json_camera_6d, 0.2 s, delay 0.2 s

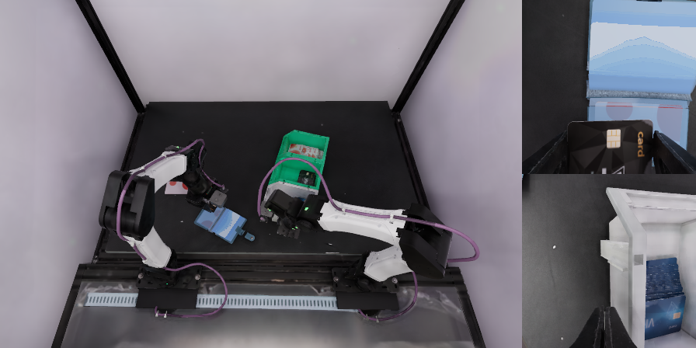R 77 149 927, -17 19 97, 29 -93 23, 0. L -167 99 993, 35 61 71, -46 77 -44, 52. Camera 965, -2 -51 -86
{"right": {"position": [0.077, 0.149, 0.927], "rotation": [-0.944, -0.315, -0.103, 0.285, -0.931, 0.228], "gripper": 0.000}, "left": {"position": [-0.167, 0.099, 0.993], "rotation": [0.817, 0.173, -0.551, -0.460, 0.771, -0.441], "gripper": 0.052}}

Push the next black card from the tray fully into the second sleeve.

{"right": {"position": [0.083, 0.156, 0.932], "rotation": [-0.954, -0.290, -0.073, 0.266, -0.934, 0.240], "gripper": 0.000}, "left": {"position": [-0.176, 0.133, 1.005], "rotation": [0.774, 0.203, -0.600, -0.536, 0.715, -0.449], "gripper": 0.048}}
